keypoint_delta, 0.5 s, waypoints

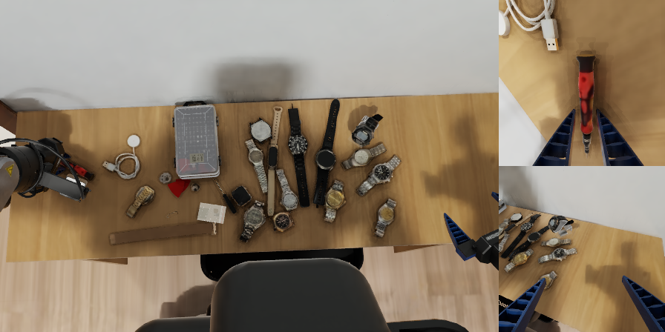R 426 890 131, -32 59 74, 92 0 39, 101. L -423 1032 258, 16 94 30, -43 34 -83, 26. Camera 1050, 0 97 24, 100 0 0

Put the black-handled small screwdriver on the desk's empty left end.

L500483499502498504498501496
